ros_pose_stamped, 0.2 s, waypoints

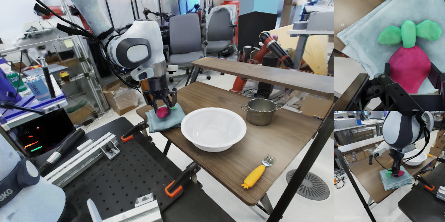R 457 185 50, 0 -1 -100, 58 -81 0, 56. Camera 180 -333 420, 42 73 -53, 81 -57 -15
pose: {position: {x: 0.4571, y: 0.1853, z: 0.0503}, orientation: {x: 0.952, y: 0.306, z: -0.002, w: 0.003}}
gripper: {position: 0.0564}

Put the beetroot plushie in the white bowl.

pose: {position: {x: 0.4586, y: 0.1854, z: 0.0476}, orientation: {x: 0.952, y: 0.307, z: 0.001, w: 0.001}}
gripper: {position: 0.0164}
